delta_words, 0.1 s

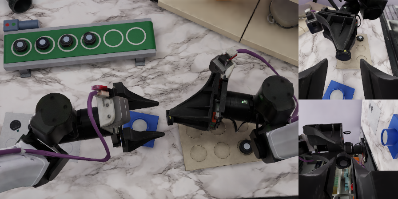R 64 728 246, -98 2 18, 2 100 -3, 28. L 22 709 228, 98 1 17, 17 2 -98, 55. Camera 853, 1 94 35, 100 -1 0

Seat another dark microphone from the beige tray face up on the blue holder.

R left 3 up 5 near 2 tipleft 1 close 11 L right 14 down 3 away 3 tipnear 1 cw 1 tipright 1 open 1
